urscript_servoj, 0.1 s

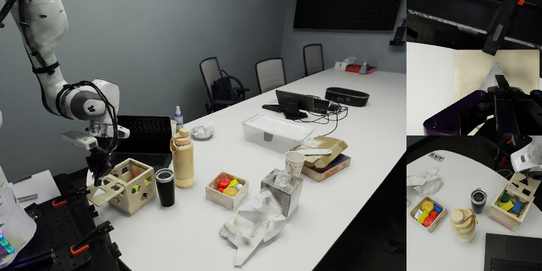R joints 32 13 -8 -158 4 151 3, 260 114 168, -32 -11 -94, -26 96 -2, 0. Camera 116 -632 675, 57 69 -45, 76 -65 -2
servoj([0.5549, 0.2264, -0.1466, -2.7578, 0.0757, 2.6289, 0.0535])
rq_move(255)

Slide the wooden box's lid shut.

servoj([0.5308, 0.2578, -0.1293, -2.7509, 0.1161, 2.6503, 0.0040])
